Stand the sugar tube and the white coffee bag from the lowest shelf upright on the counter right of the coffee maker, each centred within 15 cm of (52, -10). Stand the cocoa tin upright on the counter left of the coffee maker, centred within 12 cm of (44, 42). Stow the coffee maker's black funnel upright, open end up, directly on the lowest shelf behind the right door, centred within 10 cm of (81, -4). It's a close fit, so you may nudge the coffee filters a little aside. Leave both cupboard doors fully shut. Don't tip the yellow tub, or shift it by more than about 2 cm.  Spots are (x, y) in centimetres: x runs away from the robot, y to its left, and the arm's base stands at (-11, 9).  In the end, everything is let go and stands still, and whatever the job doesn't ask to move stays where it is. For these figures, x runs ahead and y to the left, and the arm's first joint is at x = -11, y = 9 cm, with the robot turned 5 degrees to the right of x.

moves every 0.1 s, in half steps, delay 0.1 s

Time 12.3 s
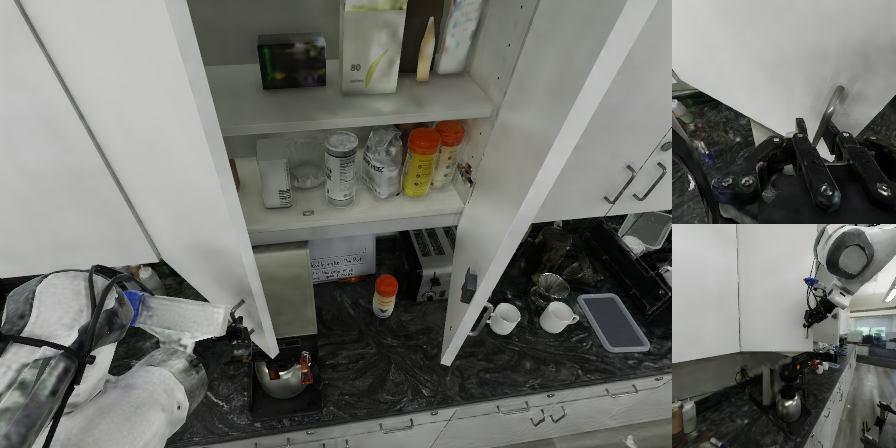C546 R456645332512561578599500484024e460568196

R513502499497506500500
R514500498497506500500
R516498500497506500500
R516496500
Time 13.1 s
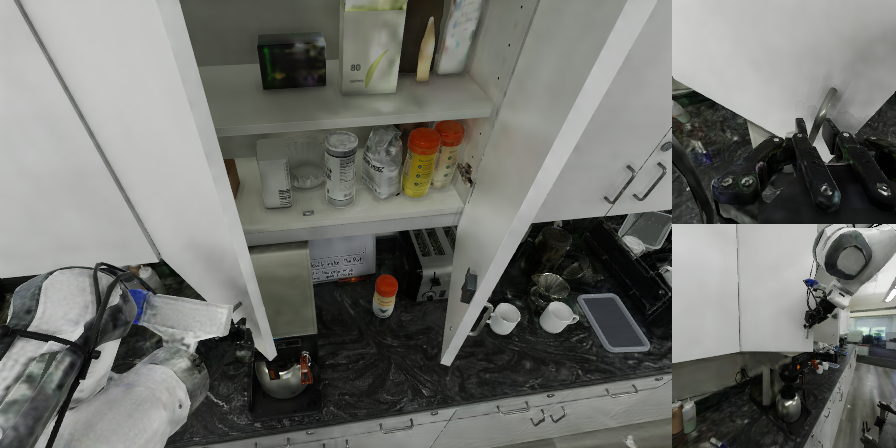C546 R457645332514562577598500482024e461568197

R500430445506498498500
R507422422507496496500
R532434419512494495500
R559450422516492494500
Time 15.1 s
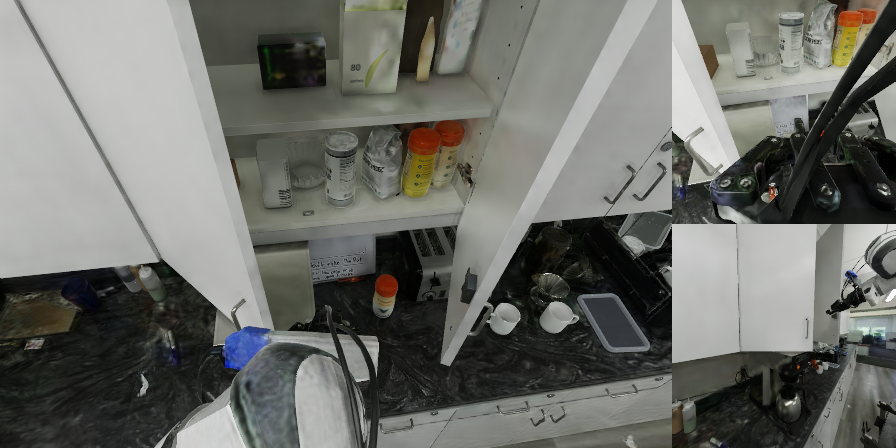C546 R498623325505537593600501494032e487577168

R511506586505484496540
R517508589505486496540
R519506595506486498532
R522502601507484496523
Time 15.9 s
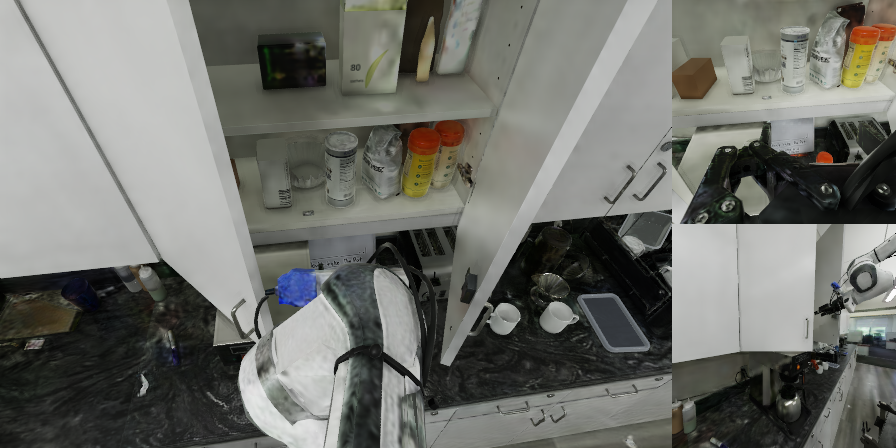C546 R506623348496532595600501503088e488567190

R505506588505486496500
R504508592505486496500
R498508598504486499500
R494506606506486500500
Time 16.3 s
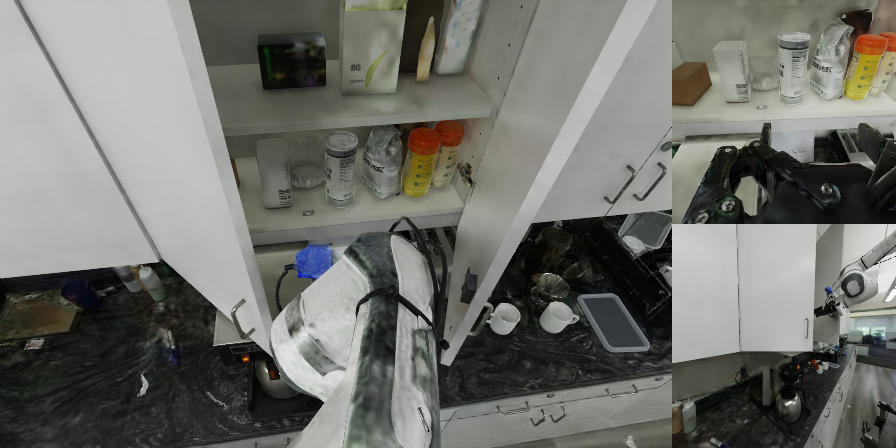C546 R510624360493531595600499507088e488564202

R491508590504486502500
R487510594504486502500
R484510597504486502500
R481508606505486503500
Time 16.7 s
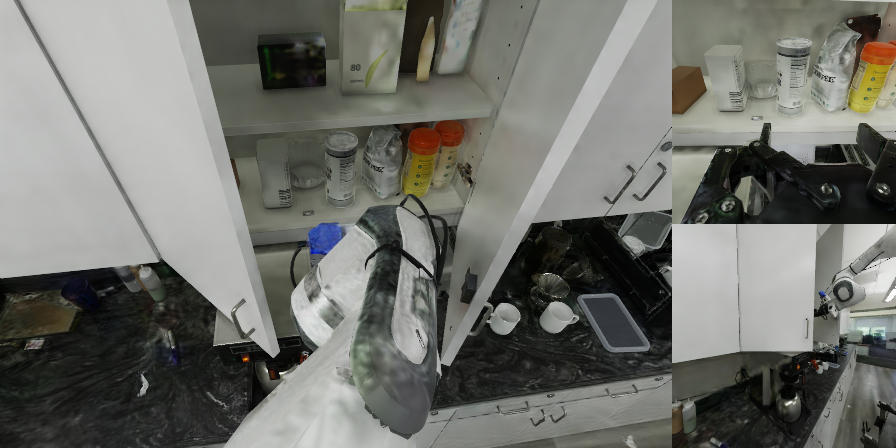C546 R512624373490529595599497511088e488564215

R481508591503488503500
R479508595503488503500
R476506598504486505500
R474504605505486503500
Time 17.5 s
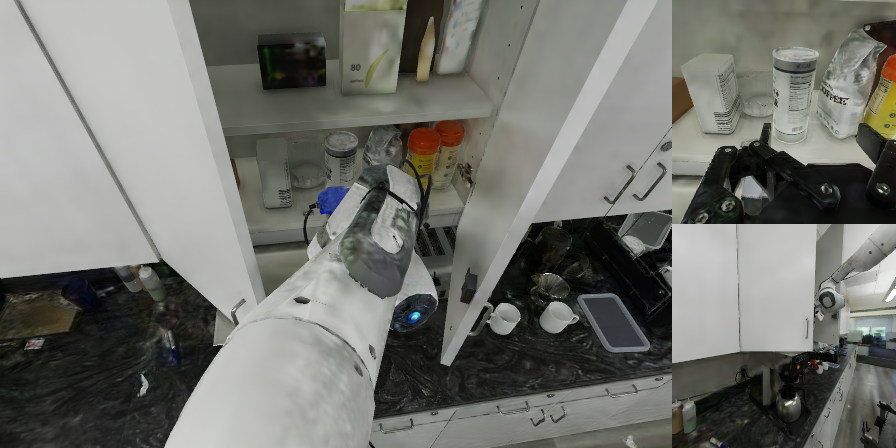C546 R512626398485526595599497516088e486568239

R467498574504490505500
R464500566503492503500
R465500557501492504500
R464496550501492504500
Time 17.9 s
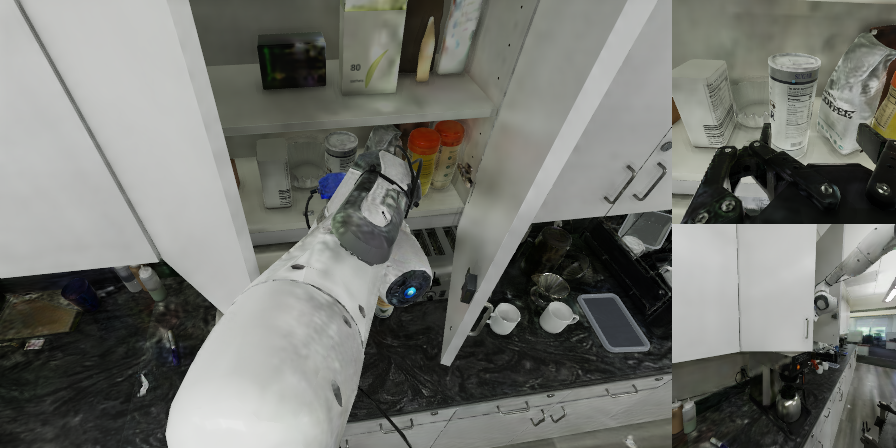C546 R512626407485525596599497517088e485570247

R463496543501492504500
R465496536501494504500
R465498530501494504500
R466498527501494504500
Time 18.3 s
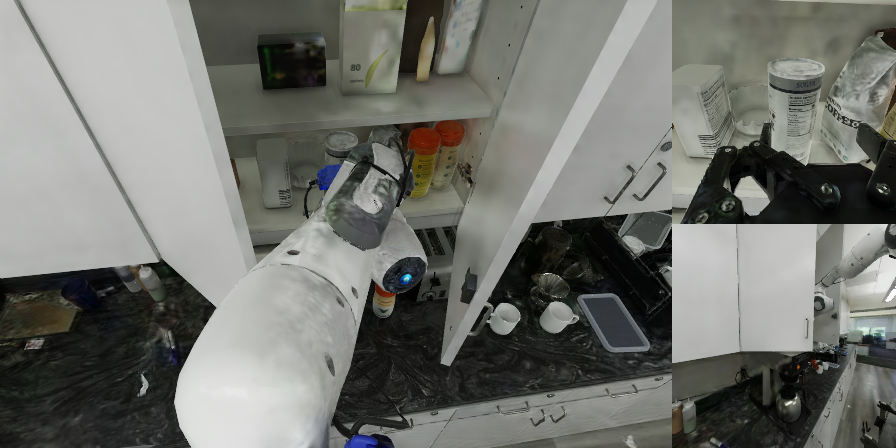C546 R510626412484525596598497517088e485573252

R469498525501494504500
R469498522500496506500
R467498520498496507500
R468498515498496507500
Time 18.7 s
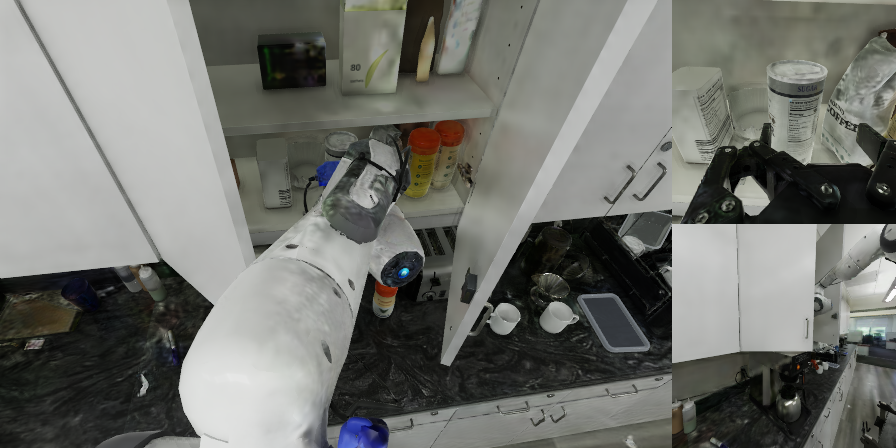C546 R510626415484524596598498517088e485574254

R470498511498496504500
R471498507
R473498502
R473498502
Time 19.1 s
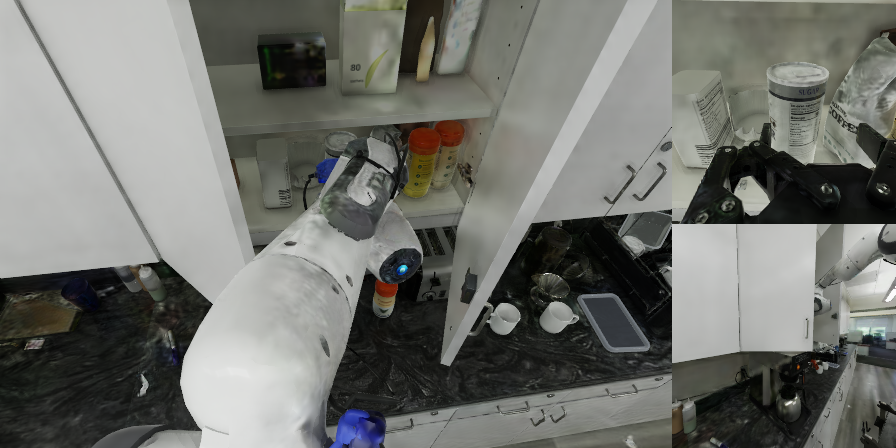C546 R509626416483524596598499517088e485574255

R473498502
R474500501
R482500500
R492500499
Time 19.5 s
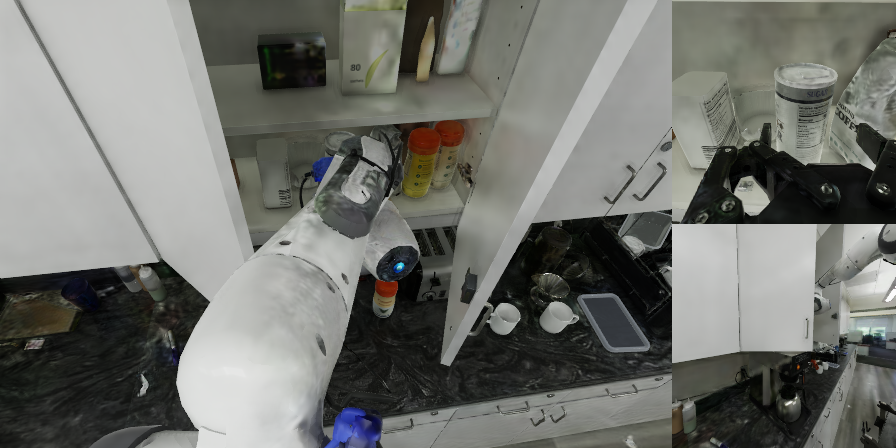C546 R507626417482524595598500519088e484574255

hold
hold
R503498497
R503498497
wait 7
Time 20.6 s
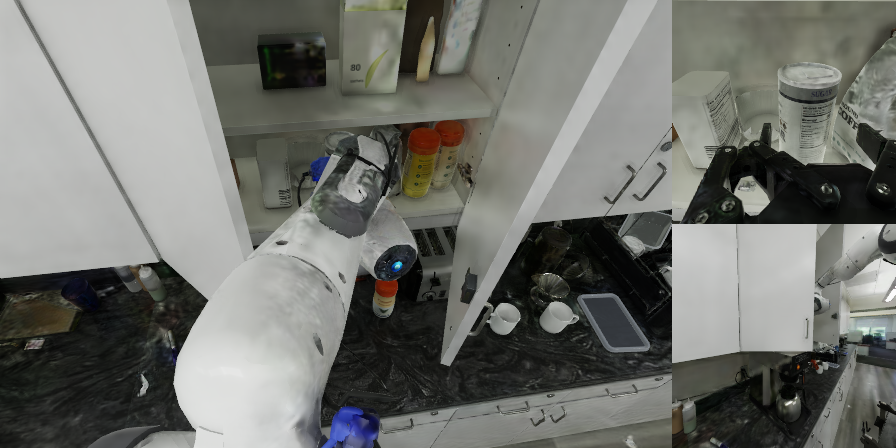C546 R506626417482525595598500519088e484575255

hold
R493498525
R488498553502498499500
R482500574
R478508588502498499500
R480514589
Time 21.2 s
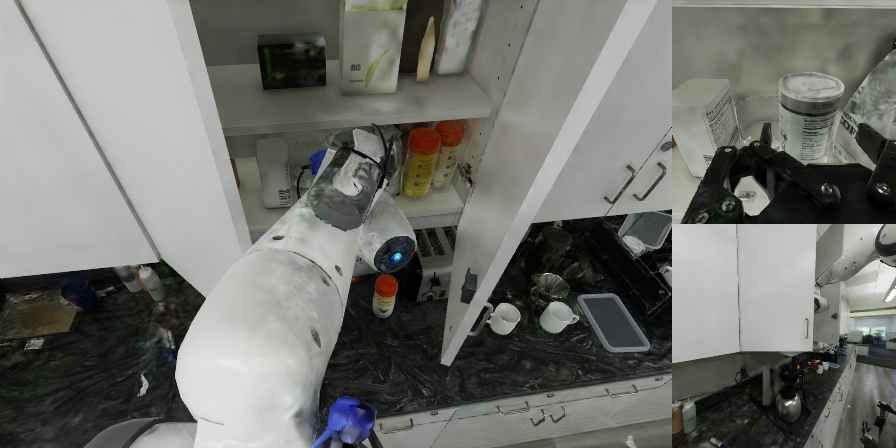C546 R505624421481524595598499520088e484576258

R484518585
R490516570
R493512556
R499510535498502501500
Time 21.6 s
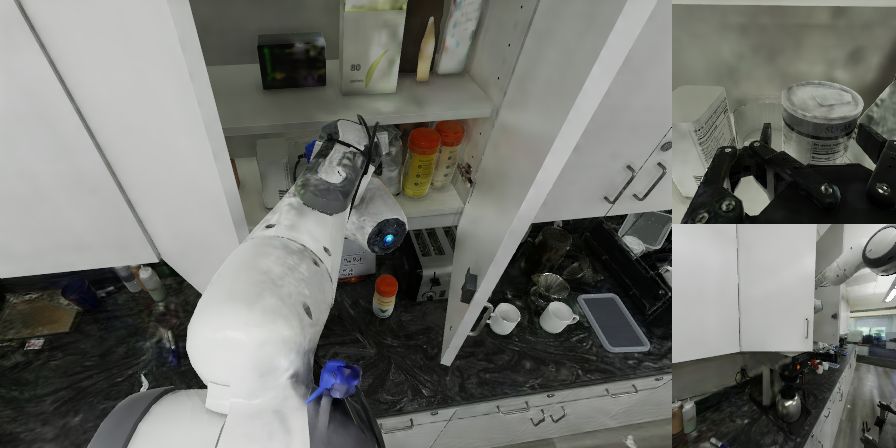C546 R502625430480524595598499521088e483581265

R501508520
R502508511
R502508509
R501508510498502501460
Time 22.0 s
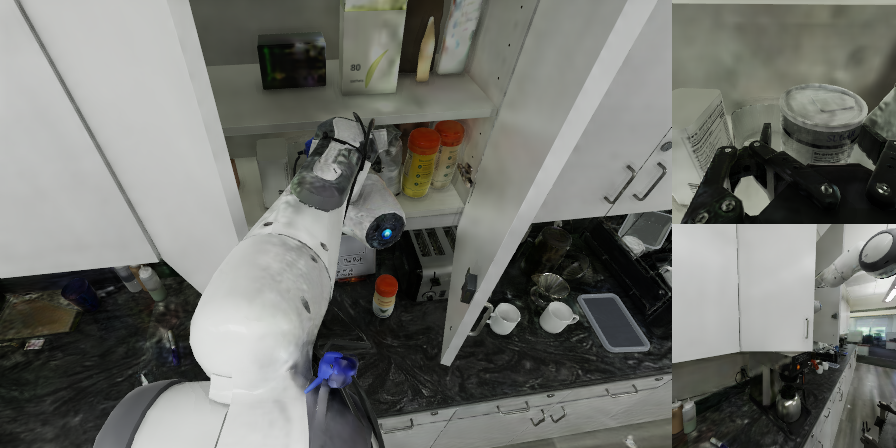C546 R502625432480524595598500521088e482583267

R501508510498502501460
R501508510498502501460
R498510510500500500460
R497510508499500498460
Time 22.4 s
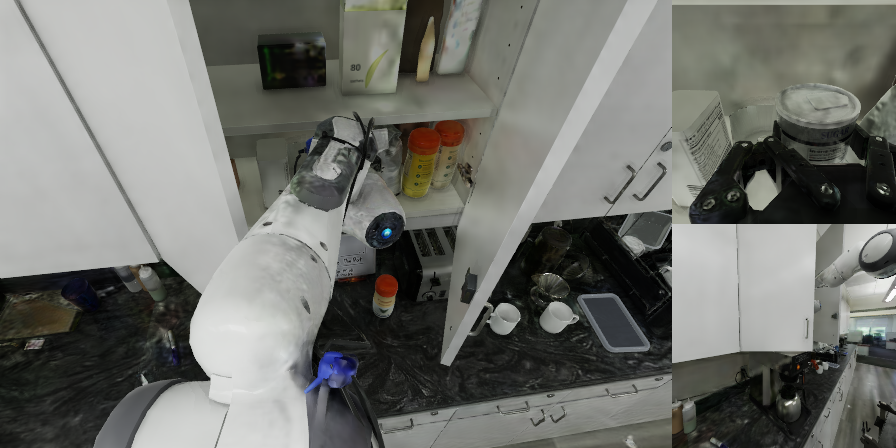C546 R503625432481524595598500520068e482583267

R497510508499500498460
R497512505499500498460
R498512504
R498512501
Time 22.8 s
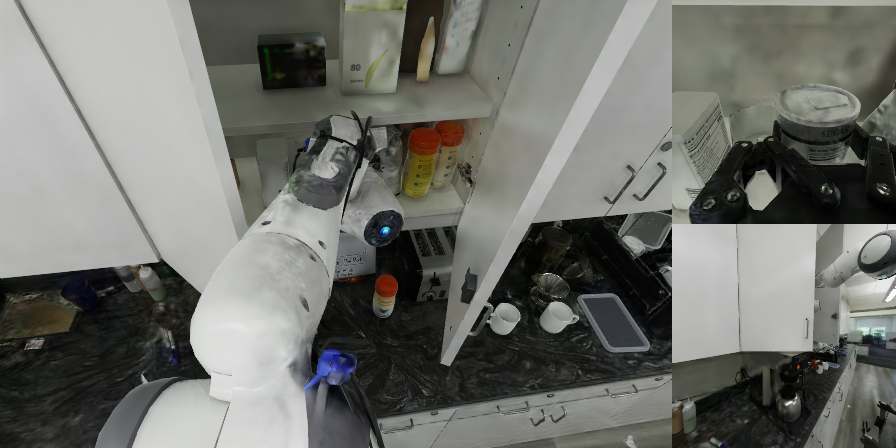C546 R502625433481524595598500520068e482584268

R500512500
R500512497
R500484494500500500490
R502456490
R502454490
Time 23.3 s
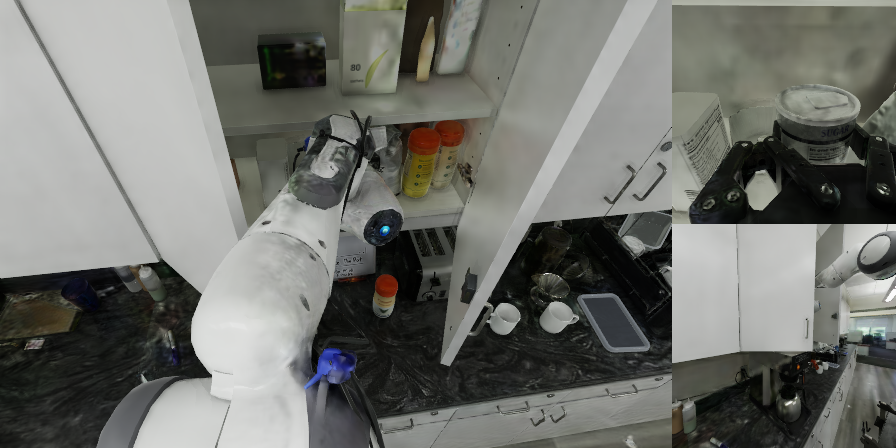C546 R502625434481524595598500520068e482584268

R504454489
R504454489
R504454489
R504454489
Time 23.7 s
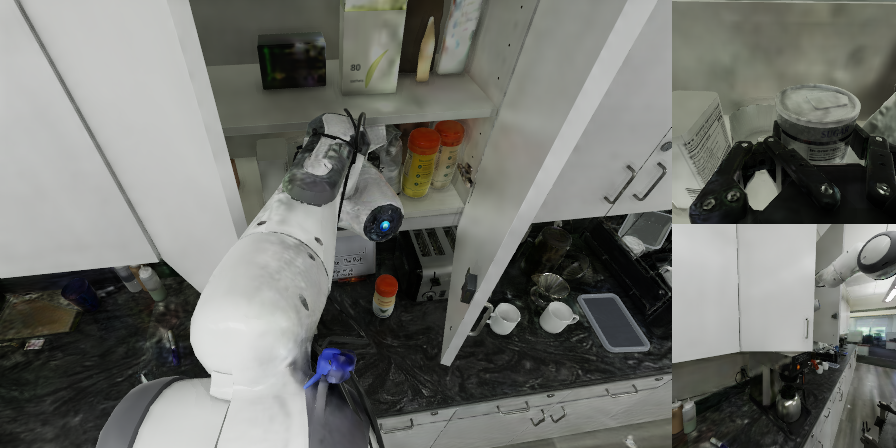C546 R502625434481526595598499520068e482584268

R504454489
R502454490
R501456489
R499462490
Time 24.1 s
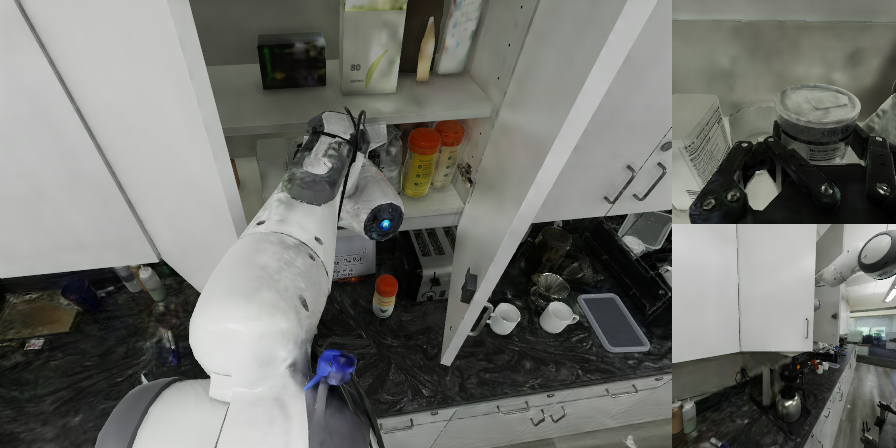C546 R502623433481525595598499519068e482584268

R499478493
R500496494
R499510496
R499514498
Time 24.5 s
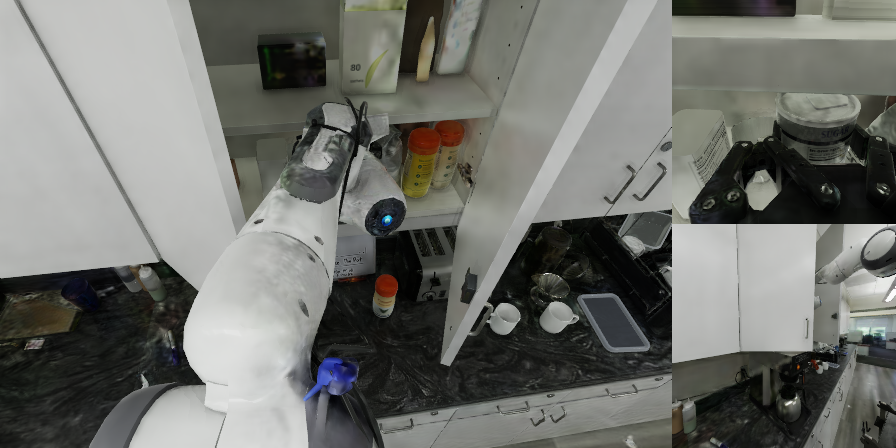C546 R503617433481523595598500519068e482582266

R499510498
R497504500
hold
R498498501
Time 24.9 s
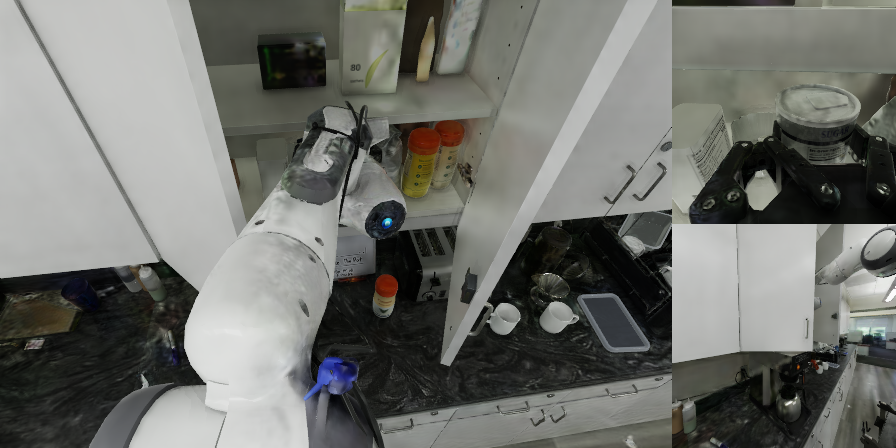C546 R503619432481524595598500519068e482582266

R498496501
R498496501
R498496501
R498496501
R498496501
R498496501
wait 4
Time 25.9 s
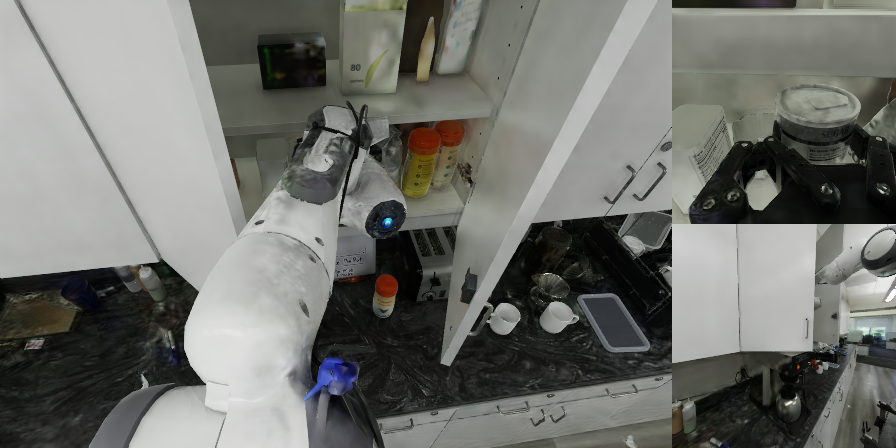C546 R502619432481524595598500520068e483582266

hold
R505500472497500500490
R511500443
R513500417494500502490
R514500395
R512500383
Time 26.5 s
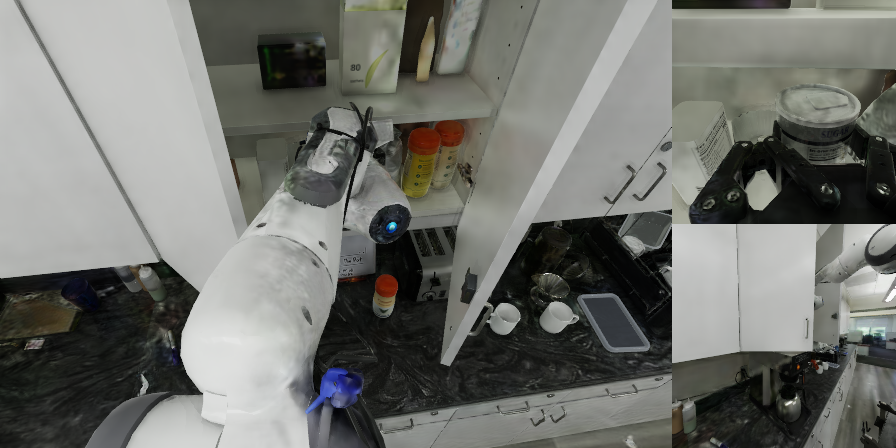C546 R505618427482525595598501519068e483579262

R508502376
R503504394
R503506394501494502490
R506508394501492502490
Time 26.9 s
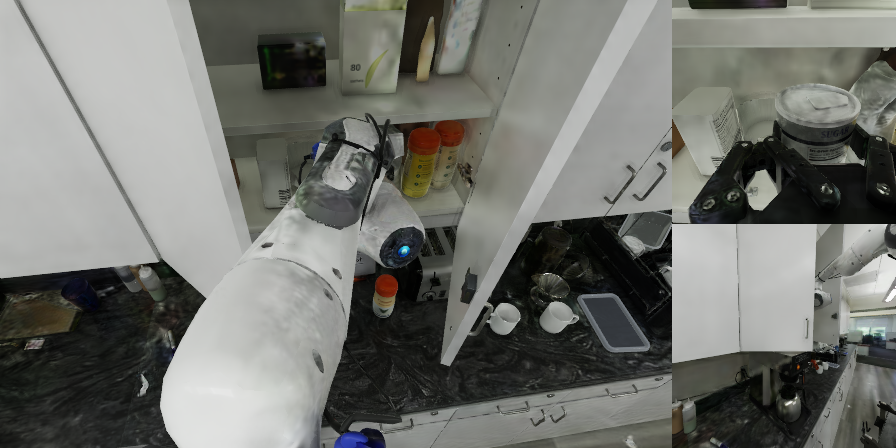C546 R507618414482526595598501519068e484572250

R510510387501492502490
R509506407501494502490
R508514406501492502490
R505522405502490499490
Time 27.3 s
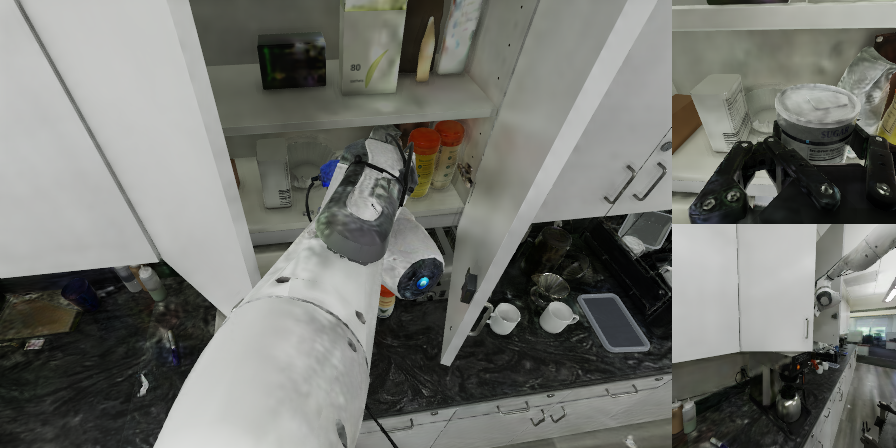C546 R510619401479526594598503521068e486568240

R505530400502488499490
R506550407500490497490
R504564414497492497490
R502576424497496497490
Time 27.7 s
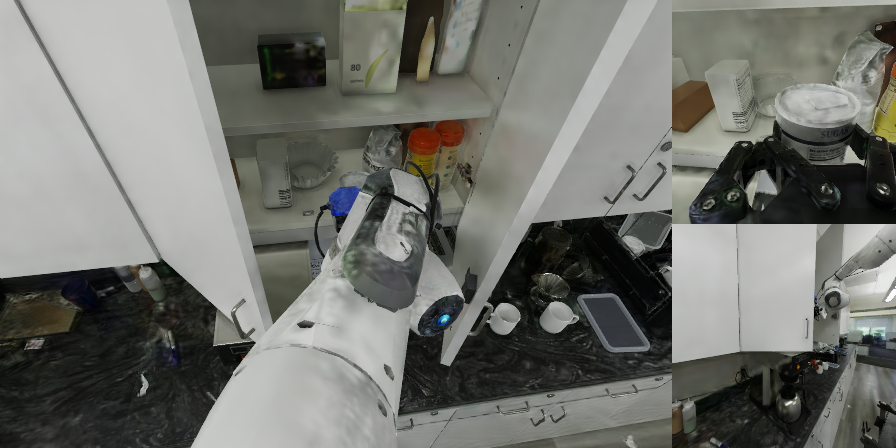C546 R512625390475527593597503525068e488565232

R497564442
R496566450
R499568456503502497490
R503574455503504497490
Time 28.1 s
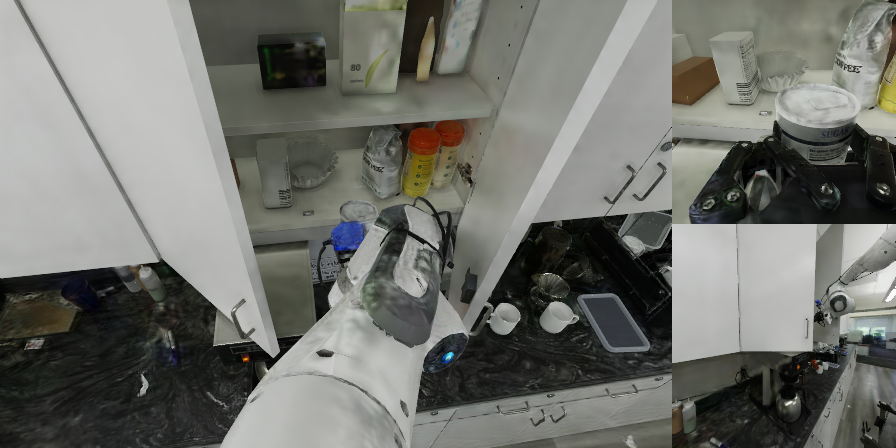C546 R512636382474529592597503526068e488565229

R504562462503506497490
R506564461503506497490
R506568458503506497490
R507576454503506497490
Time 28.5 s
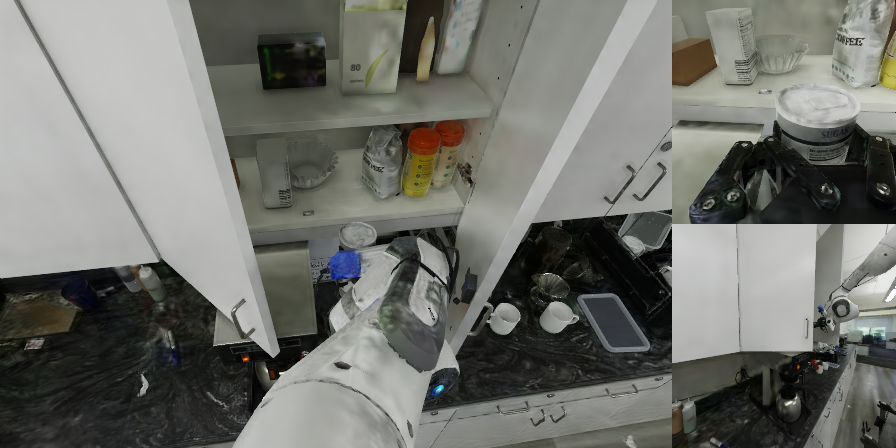C546 R512647376476530592597503524068e489565228

R508566461502506499490
R508570461500506497490
R510574462500508497490
R509582458502508496490
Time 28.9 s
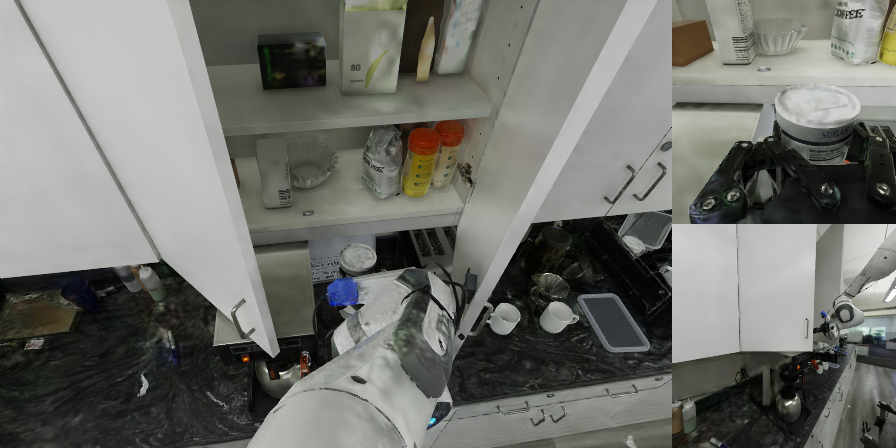C546 R512657370479530593598503521068e489565229

R508572464502506499490
R511576461500506497490
R511578461500508497490
R513584457502508496490
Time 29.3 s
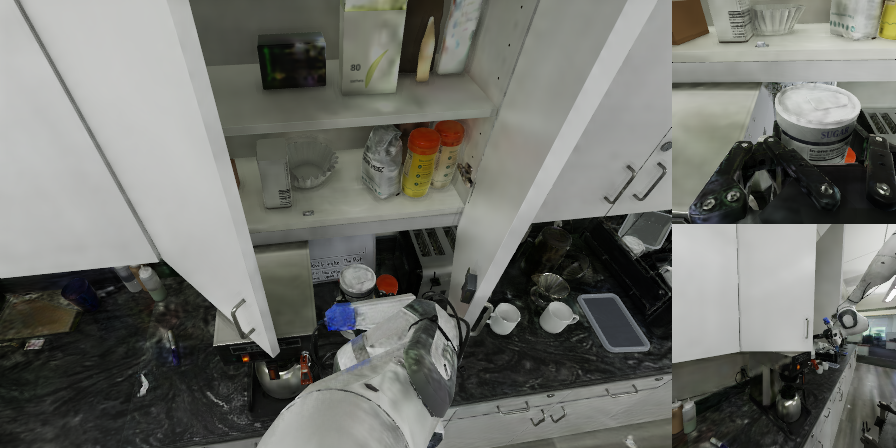C546 R512668364481531593598503519068e489565231

R510572462500508497490
R511576461500508497490
R511578461500508497490
R511586458500508497490
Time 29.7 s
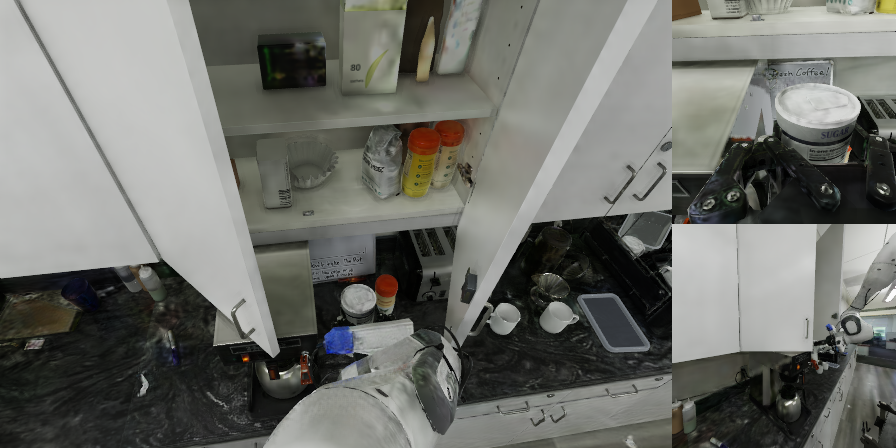C546 R513679359484531594599504516068e490566235

R512576463499506496490
R515582466499506496490
R516586470500508494490
R516594470500508494490
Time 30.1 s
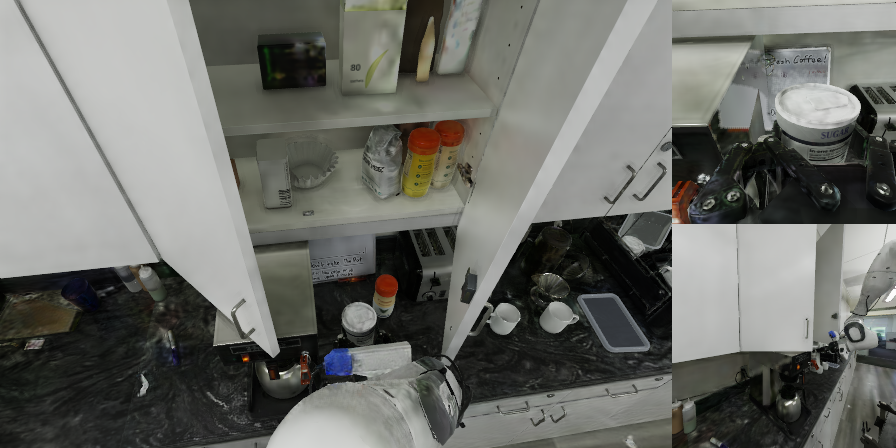C546 R514690354486532594599503513068e491568241

R515584474499506496490
R512590484499504496490
R514594495500504494490
R515602502502504493490e531560593
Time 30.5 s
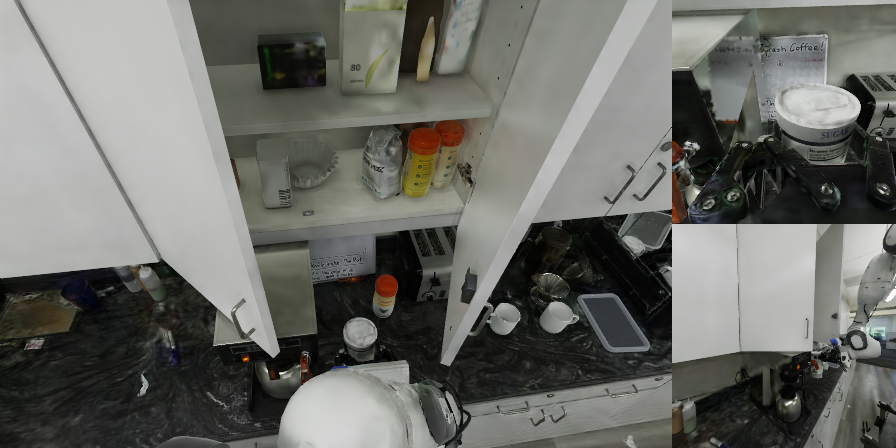C546 R515701351488532594599503511068e492573250

R515584505500504494490e529550576
R514586522502500496490
R510584539505498496490
R508590552507498496490
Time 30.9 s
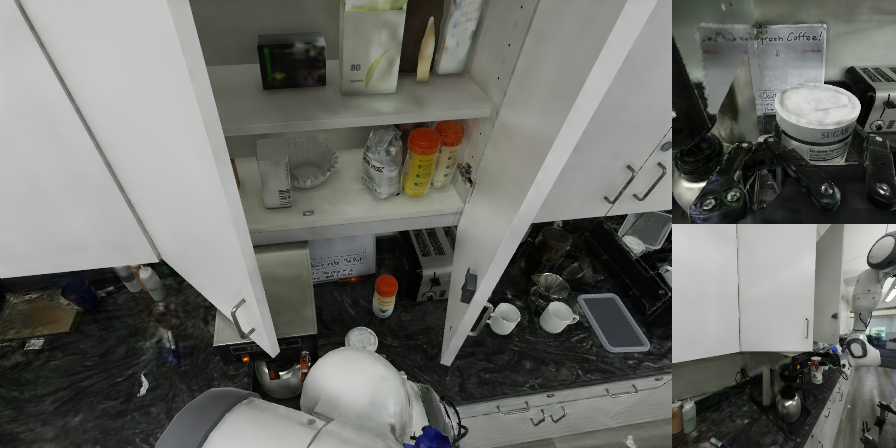C546 R516711352489531595599501511068e495579261

R503592567506496498490
R498594574506494498490
R497590582506494498490
R499570562506496498490
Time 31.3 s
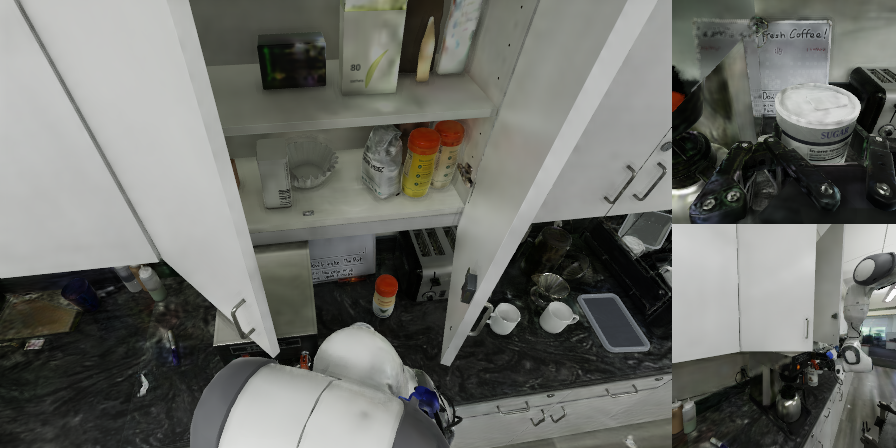C546 R516721360487527595599500514068e497589271

R500568564504496499490e533574550
R497566566504496499490e534574545
R498568576504494499490
R499560559
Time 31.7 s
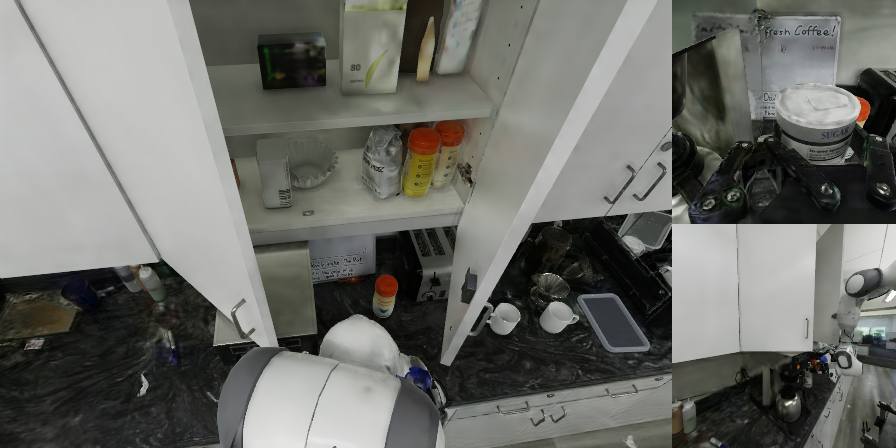C546 R515728371484524596599499517068e499599279

R495570558502494499490
R489580557500492500490
R487588564498490501490
R490576549498492501490e529574528
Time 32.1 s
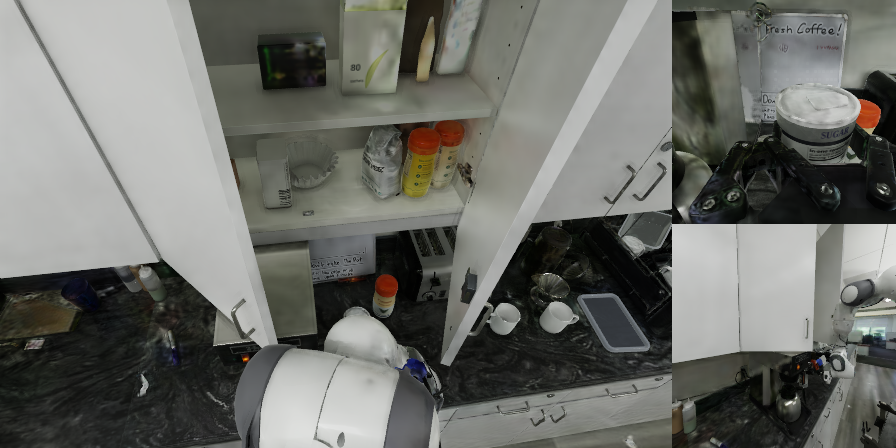C546 R515734380481522596598497520068e501608284

R490584543494494502490e530578525
R492588536493496504490
R494586532493496504490
R494578527494496502490
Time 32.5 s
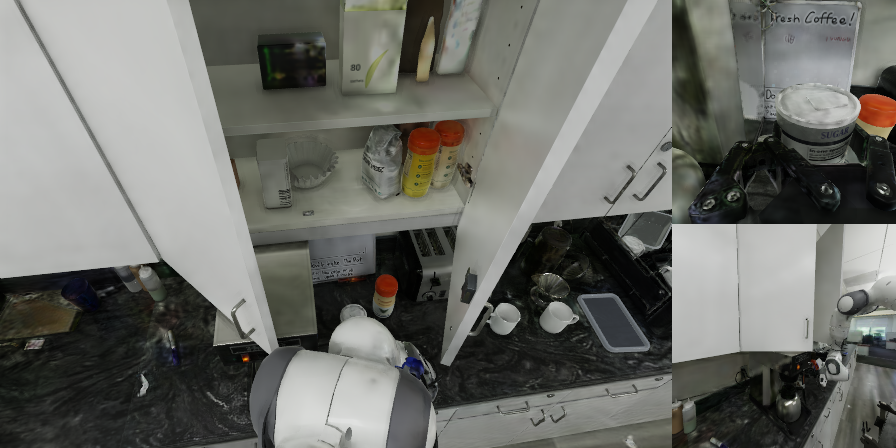C546 R513742387477521595597497524068e502617288

R493574517493498504490
R495568507493500504490
R496562501492500507490
R496556498492500507490
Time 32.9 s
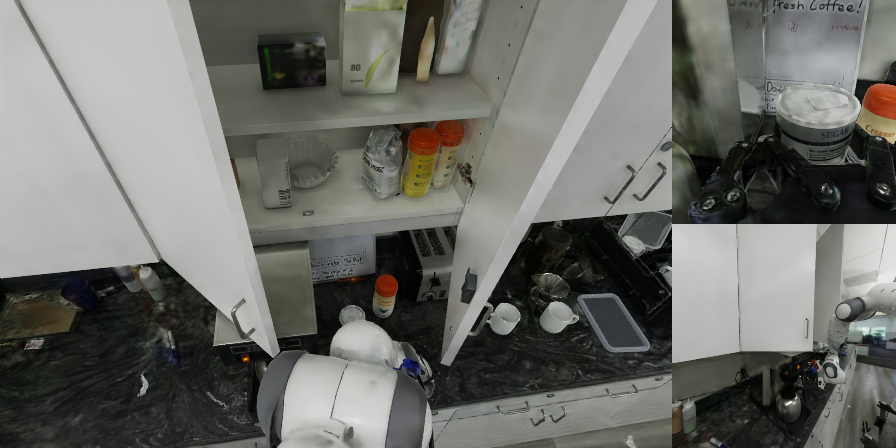C546 R513749390476522595597496526068e503624290

R496550495492500507490
R496546495494502505490
R496544495494502505490e526528499
R496540495494502505490e526524499
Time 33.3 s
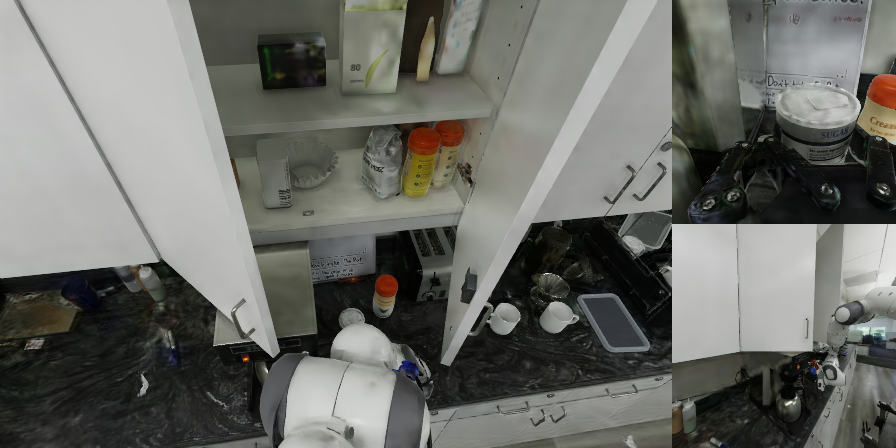C546 R513753390475522594596497526068e503628291

R498536491494502505490
R501532489493502504490
R498528489494502502490
R496526490494502502490
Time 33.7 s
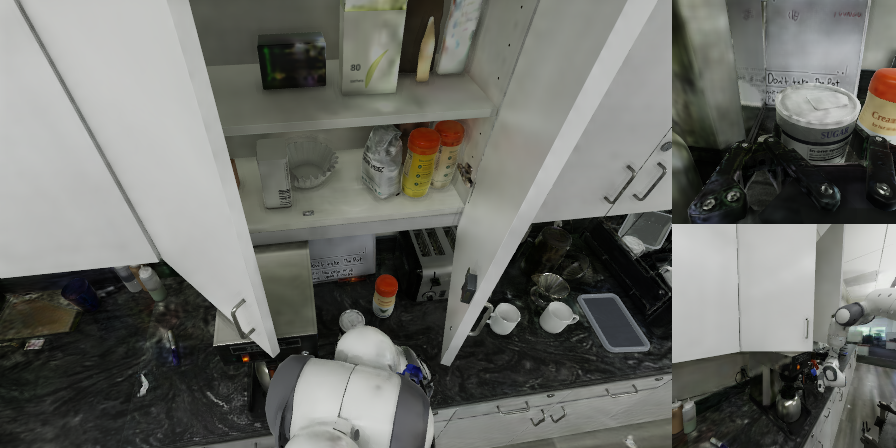C546 R513755390475522594597498526068e505629291

R493524492494502502490
R493524492494502502490
R493524492494502502490
R496522493
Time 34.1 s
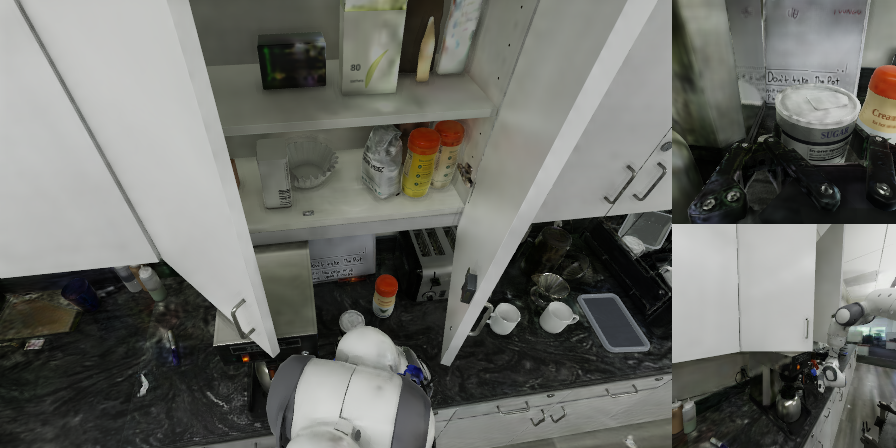C546 R513756389475523594597499526068e505629291

R498516494
R498516494
R496516495
R495516494
